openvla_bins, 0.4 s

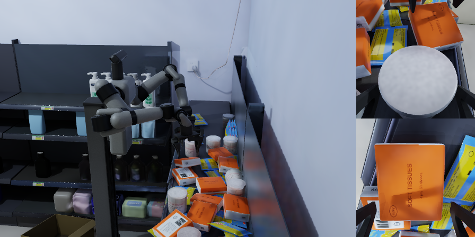R 46 159 1608, 8 97 24, 93 -16 33, 89. L 70 131 1776, 6 70 -71, -100 3 -6, 89. Camera 788, 0 -94 -34

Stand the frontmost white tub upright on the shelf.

128 128 128 128 128 128 252 129 130 122 126 128 128 98
